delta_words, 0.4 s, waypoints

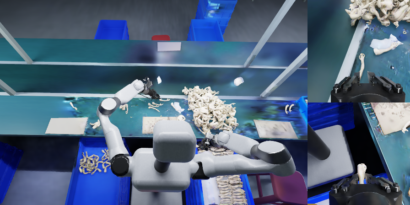R 348 1253 375, -34 93 11, 29 0 96, 16. L 64 1252 822, 62 77 15, 23 0 -97, 18. Camera 1332, 1 85 52, 100 -1 0

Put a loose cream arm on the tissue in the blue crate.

R right 58 down 56 near 90 tipaway 2 ccw 2 tipleft 7 close 16 L away 1 tipaway 0 close 1
